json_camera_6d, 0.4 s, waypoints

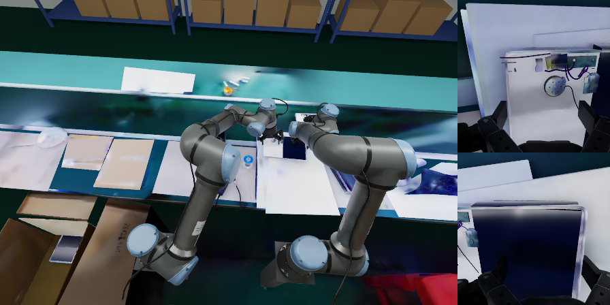R 410 -34 1303, -24 53 81, 96 24 13, 88. L 247 -52 1311, 20 58 79, 97 -2 -23, 87. Camera 1079, 2 -57 -82
{"right": {"position": [0.410, -0.034, 1.303], "rotation": [0.123, -0.812, 0.570, 0.963, 0.236, 0.129], "gripper": 0.088}, "left": {"position": [0.247, -0.052, 1.311], "rotation": [0.120, -0.811, 0.573, 0.972, -0.020, -0.232], "gripper": 0.087}}

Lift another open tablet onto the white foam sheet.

{"right": {"position": [0.426, -0.019, 1.290], "rotation": [0.141, -0.810, 0.569, 0.961, 0.251, 0.118], "gripper": 0.088}, "left": {"position": [0.267, -0.040, 1.300], "rotation": [0.142, -0.810, 0.569, 0.968, -0.006, -0.250], "gripper": 0.087}}
